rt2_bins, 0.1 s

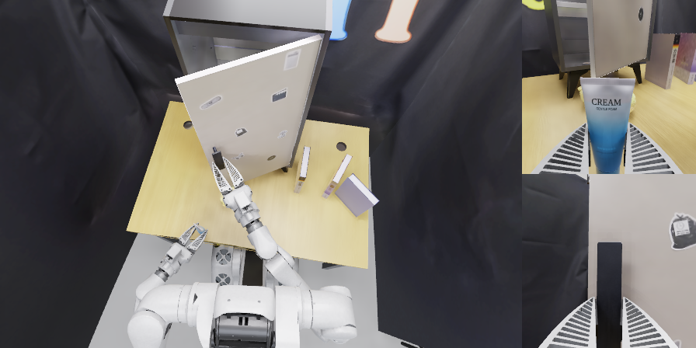R 443 125 510, 85 52 8, 52 -85 0, 30. L 276 244 133, 82 -48 -31, -51 -86 0, 45. Camera 51 -27 1420, 37 0 -93, 4 -100 1

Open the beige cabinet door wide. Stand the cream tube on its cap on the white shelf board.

0 119 121 128 129 127 133 203 128 128 128 128 128 128 174
